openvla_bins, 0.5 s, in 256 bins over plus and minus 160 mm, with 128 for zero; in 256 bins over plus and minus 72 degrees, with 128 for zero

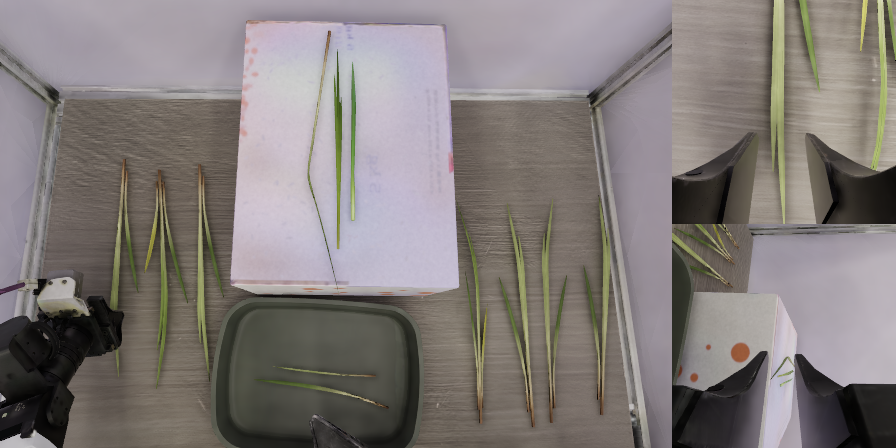R -23 252 535, -86 -46 23, -7 -35 -93, 21. L -408 160 773, -5 -50 87, 100 -8 2, 38. Camera 851, 2 -21 -98

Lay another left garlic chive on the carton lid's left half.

128 128 128 128 128 128 64 127 125 146 128 128 128 112
